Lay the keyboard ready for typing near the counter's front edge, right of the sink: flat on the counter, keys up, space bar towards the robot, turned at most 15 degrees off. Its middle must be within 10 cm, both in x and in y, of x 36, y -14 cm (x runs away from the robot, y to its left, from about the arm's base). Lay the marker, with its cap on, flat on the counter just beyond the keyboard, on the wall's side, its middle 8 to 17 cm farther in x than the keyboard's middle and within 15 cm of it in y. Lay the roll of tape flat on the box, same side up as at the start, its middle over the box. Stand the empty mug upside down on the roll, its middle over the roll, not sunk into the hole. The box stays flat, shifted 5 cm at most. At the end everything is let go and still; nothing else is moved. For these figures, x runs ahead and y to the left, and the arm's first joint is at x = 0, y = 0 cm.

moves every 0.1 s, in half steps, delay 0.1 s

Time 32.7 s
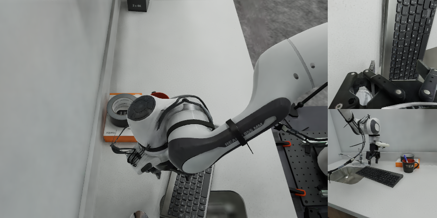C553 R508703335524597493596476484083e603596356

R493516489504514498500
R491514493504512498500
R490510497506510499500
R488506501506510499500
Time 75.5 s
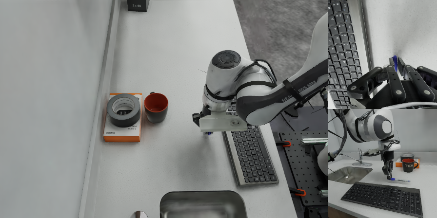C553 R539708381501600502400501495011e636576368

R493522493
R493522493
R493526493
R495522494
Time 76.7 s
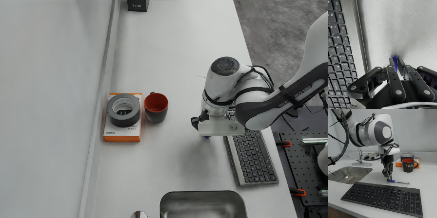C553 R538712380500600503400500495011e633577369

R502506500
R502506500
R504506500
R504506500
R504506500
R504506500
R504506500
R504506500
R504506500500500498519
R504506500500500498519
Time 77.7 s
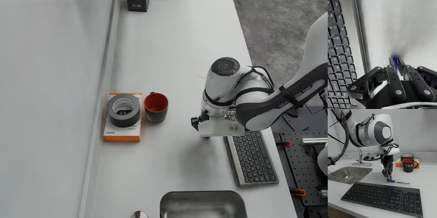C553 R538713380499600503400499495011e633577369

R504504500500500498519
R498498502500500500511
R490486505
R500500500500500500500
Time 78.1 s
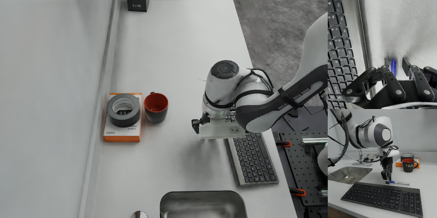C553 R540715379501600502400501495031e632577369

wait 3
R500496500
R500492500
R498466500
R496440502
R492412503
R490388505
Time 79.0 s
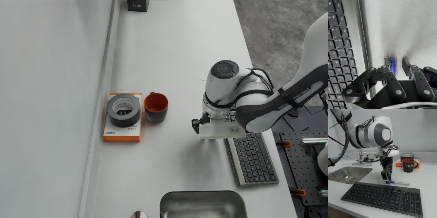C553 R540714379501600502400502495031e632577369

R492396503
R496418500
R500444498
R502460496
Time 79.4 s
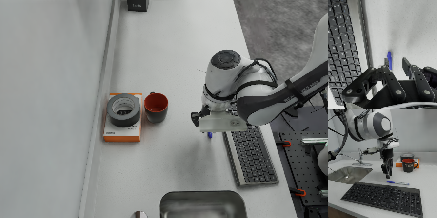C553 R538705380501600504400501495031e637575368

R502466496
R500468496
R498474496
R500484496
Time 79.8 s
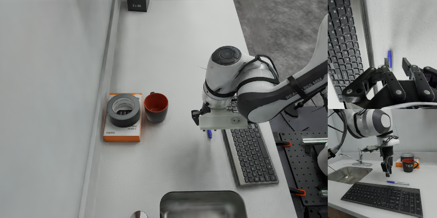C553 R539702380501600503400502496031e639575367

R500494498
hold
R500506500
R500506500
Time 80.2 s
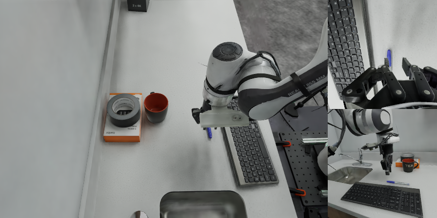C553 R539700380501600502400501495031e640574367

R500506500
R500506500
R500506500
R500506500
R500506500
R498504502
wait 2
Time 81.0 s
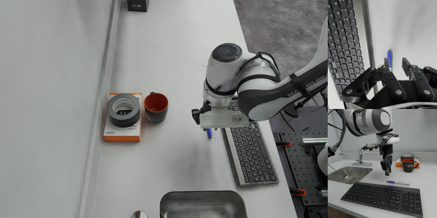C553 R539701380502600502400502495031e640575367

hold
hold
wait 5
R494458521496498500510
R494418543492496501510
